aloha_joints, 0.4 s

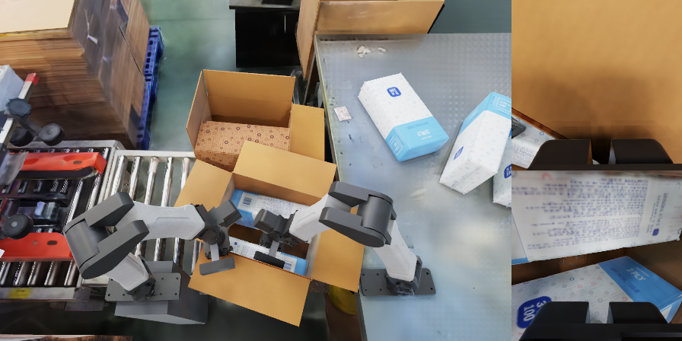R joints 66 127 54 3 7 -96, 220 -17 210, 25 26 -93, 29 90 33, 0. L joints -56 93 34 -24 6 114, 165 148 277, -1 -15 -99, -17 97 -15, 0. Camera -122 46 1212, 48 -1 -88, -2 -100 0
[-0.976, 1.620, 0.599, -0.424, 0.097, 1.985, 0.00, 1.149, 2.214, 0.938, 0.059, 0.119, -1.674, 0.00]

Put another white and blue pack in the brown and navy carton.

[-0.963, 1.660, 0.564, -0.434, 0.130, 1.990, 0.00, 1.107, 2.379, 0.976, 0.270, 0.210, -1.662, 0.00]
